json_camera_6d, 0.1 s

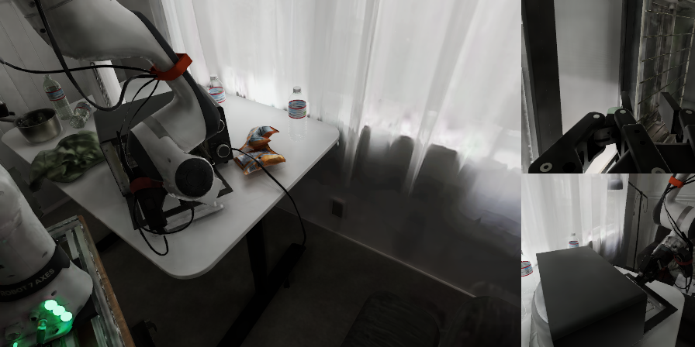R -240 16 874, -38 3 92, -35 -93 -11, 33. Camera 653, -7 -77 -63
{"arm": {"position": [-0.240, 0.016, 0.874], "rotation": [-0.857, 0.366, -0.363, -0.349, -0.930, -0.114], "gripper": 0.033}}

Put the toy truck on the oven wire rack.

{"arm": {"position": [-0.256, -0.041, 0.828], "rotation": [-0.882, 0.346, -0.320, -0.397, -0.911, 0.110], "gripper": 0.052}}
